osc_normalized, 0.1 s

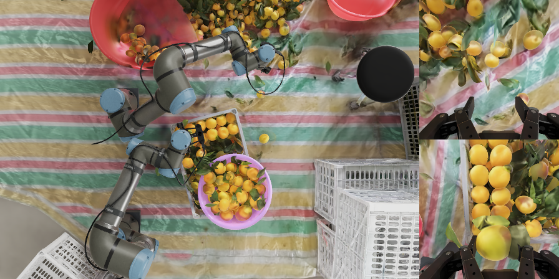R 337 152 389, 0 -1 -100, 25 -97 1, 64. L 704 524 176, 0 -1 -100, 85 -53 1, 74. Camera 452 194 1990, 0 -3 -100, 100 0 0

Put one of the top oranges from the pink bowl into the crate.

[0.000, 0.000, 0.000, 0.000, 0.000, 0.000, 0.44, 0.048, 0.078, -0.092, 0.002, 0.001, -0.028, -0.69]
